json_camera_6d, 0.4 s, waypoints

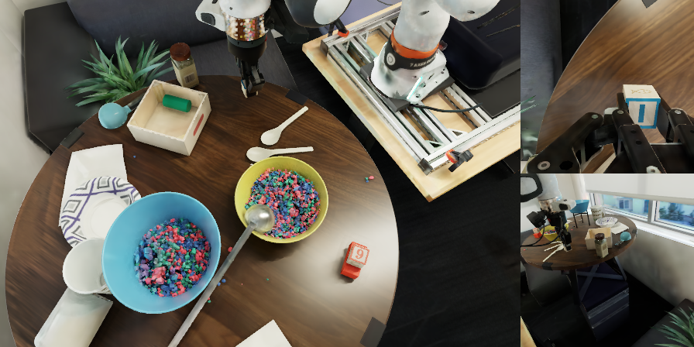R -25 -195 790, 0 45 89, 34 84 -42, 29. Camera 676, -1 -45 -89
{"arm": {"position": [-0.025, -0.195, 0.790], "rotation": [0.941, -0.303, 0.148, 0.337, 0.842, -0.421], "gripper": 0.029}}

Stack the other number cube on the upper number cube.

{"arm": {"position": [0.056, -0.087, 0.673], "rotation": [0.775, -0.568, 0.278, 0.632, 0.688, -0.356], "gripper": 0.000}}
